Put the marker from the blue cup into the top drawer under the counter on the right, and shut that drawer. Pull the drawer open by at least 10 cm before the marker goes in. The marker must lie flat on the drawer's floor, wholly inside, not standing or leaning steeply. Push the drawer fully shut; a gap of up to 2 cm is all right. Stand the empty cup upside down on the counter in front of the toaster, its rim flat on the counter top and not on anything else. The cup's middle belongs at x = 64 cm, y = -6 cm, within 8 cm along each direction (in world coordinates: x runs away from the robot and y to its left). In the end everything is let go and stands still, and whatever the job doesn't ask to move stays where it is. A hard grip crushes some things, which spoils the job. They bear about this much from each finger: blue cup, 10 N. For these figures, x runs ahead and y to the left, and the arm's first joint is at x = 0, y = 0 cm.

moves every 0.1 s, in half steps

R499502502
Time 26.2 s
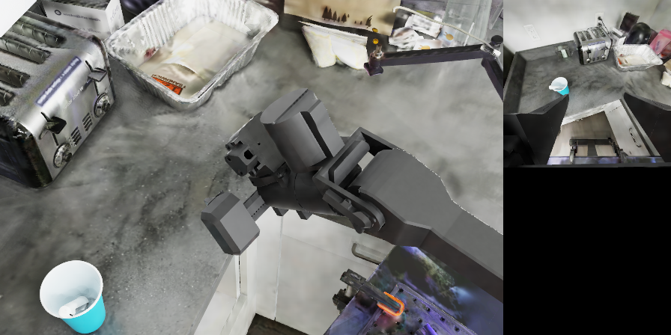C555 R497660359441565548564501577086

R498506506502498496500
R496514514506496492500
R495520522510494487500
R494528530512490483500
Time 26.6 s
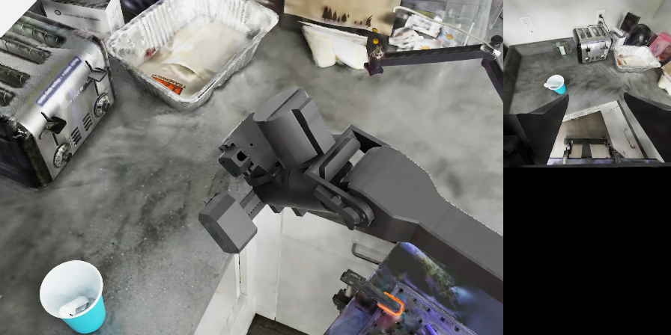C555 R496663363443566549561494579086

R494536534513490480500
R495546541515488476500
R494552545514486473500
R498556549515482470500
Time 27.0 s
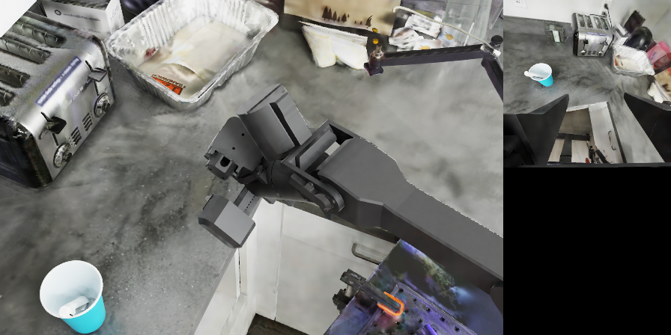C555 R495672371450571550551477583086

R500564550517480466500
R503570554518480464500
R507576555517478461500
R513580556515476461500
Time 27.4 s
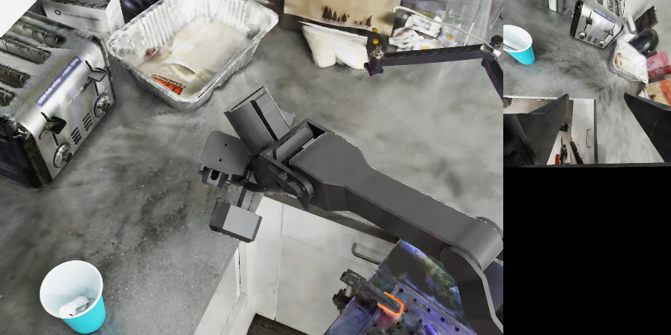C555 R496687381461576552529457585086

R517586553514472458500
R522590551514470458500
R526594550512470457500
R532596546510470456500
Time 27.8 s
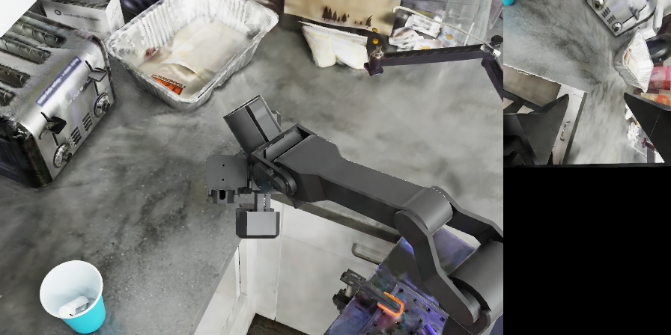C555 R501705391473582551497446584086

R535596541508468456500
R541596537505468457500
R544596530503466458500
R546596524500466459500
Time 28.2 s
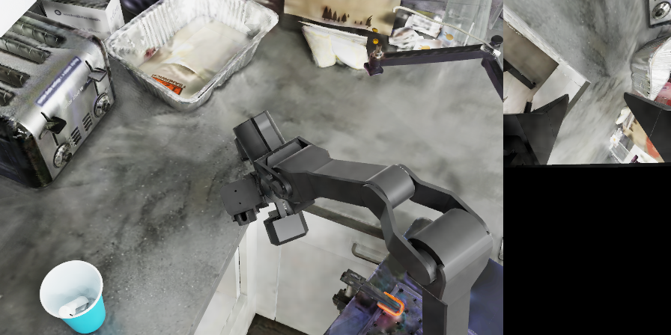C555 R509725398486586549462450578086

R549594519499466461500
R548590514499466462500
R550584510496468463500
R552582505495470465500
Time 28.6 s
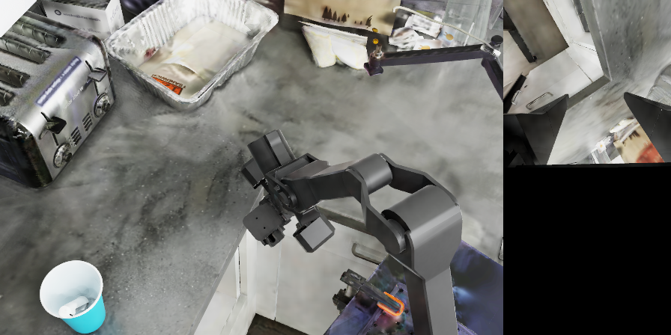C555 R519743400497589545434464566086

R548576501494470469500
R545570497493472471500
R539562495493474475500
R537556494494476478500
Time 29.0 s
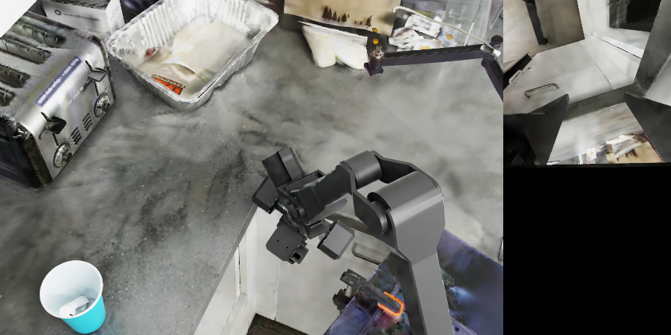C555 R528756399505591541417481553086

R534548493493478480500
R529538493494482482500
R525530493495488487500
R517522496497492492500
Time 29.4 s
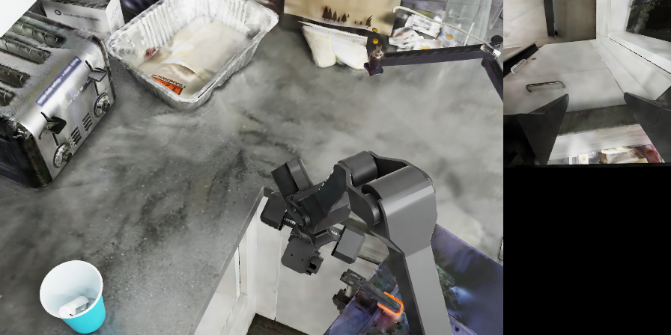C555 R533763398510592538410492543086

R508514497497494497500
R503504499
hold
hold
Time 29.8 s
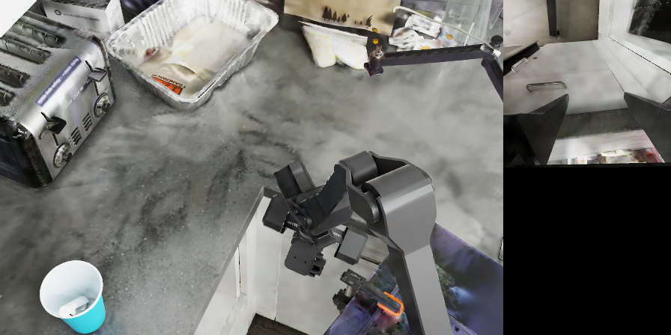C555 R534765397510592538410493542086

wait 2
R507508503502500496500
R513518506503498493500
R519524506501498492500
R519522506501498492500
